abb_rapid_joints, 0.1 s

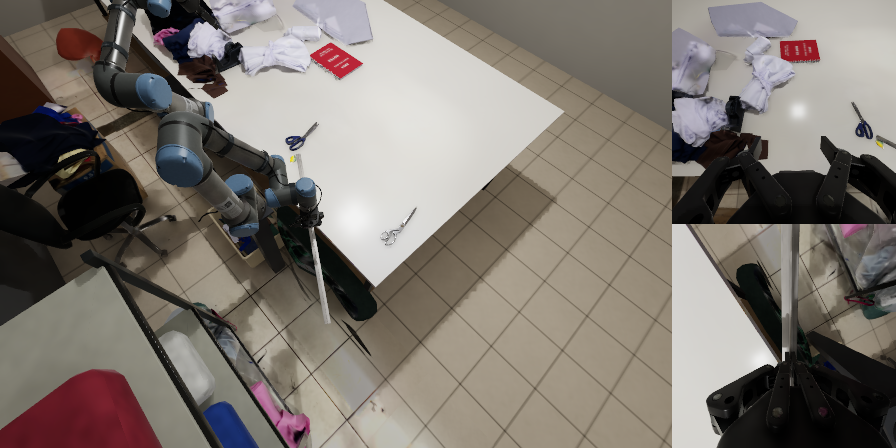R joints -120 -80 -151 -38 88 -270, 163 -560 28, -2 -3 -100, -86 51 0, 3. L joints -45 -54 -110 -85 70 40, 374 365 436, 48 0 -88, 1 -100 0, 88. Camera -187 -1091 1300, 31 32 -89, 74 -67 2
T_ROB_R: MoveAbsJ [-119.8,-80.2,-151.5,-38.5,87.9,-270.0], vmax, fine, tool0;
T_ROB_R: g_MoveTo 3.5;
T_ROB_L: MoveAbsJ [-44.8,-53.6,-110.2,-84.8,70.2,40.2], vmax, fine, tool0;
T_ROB_L: g_MoveTo 87.6;

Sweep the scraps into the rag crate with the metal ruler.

T_ROB_R: MoveAbsJ [-118.0,-68.7,-157.7,-43.9,87.3,-267.4], vmax, fine, tool0;
T_ROB_R: g_MoveTo 0.2;
